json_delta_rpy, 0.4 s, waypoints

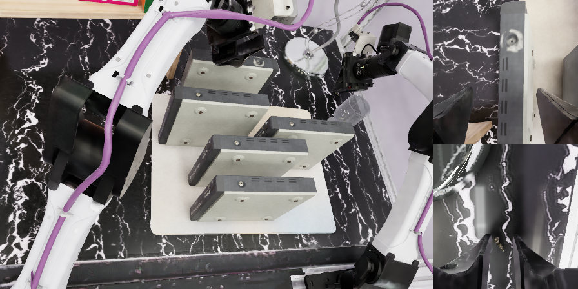R 530 -473 20, 49 -3 -87, 0 -100 3, 22. L 451 -58 227, 12 -80 -58, -98 1 -22, 64. Camera 5 202 697, 42 -33 -85, -14 -94 29

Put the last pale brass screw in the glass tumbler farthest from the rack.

{"right": {"position": {"x": -5.6, "y": 3.3, "z": -7.2}, "rotation": {"roll": 1.6, "pitch": 0.8, "yaw": 0.3}, "grip": 0.00}, "left": {"rotation": {"roll": 0.0, "pitch": -0.1, "yaw": 0.0}}}
